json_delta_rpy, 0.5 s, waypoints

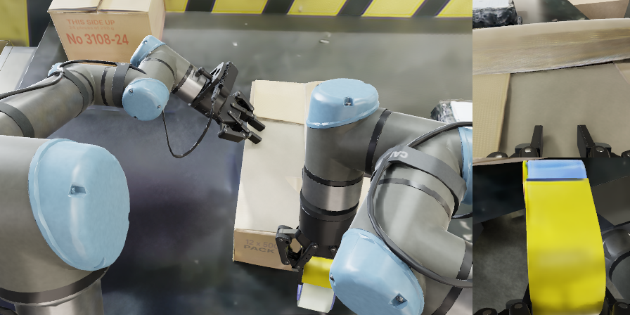R 197 -155 268, -34 -8 -94, -24 -96 17, 56. L 576 -82 180, -21 -79 -57, -97 26 0, 36. Camera 3 0 855, 59 -4 -80, -2 -100 3

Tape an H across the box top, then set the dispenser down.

{"right": {"position": {"x": -0.3, "y": 0.6, "z": 8.6}, "rotation": {"roll": 0.1, "pitch": -0.1, "yaw": -4.7}, "grip": 0.18}, "left": {"position": {"x": -0.2, "y": 0.2, "z": 0.1}, "rotation": {"roll": 0.1, "pitch": 0.0, "yaw": 0.0}}}
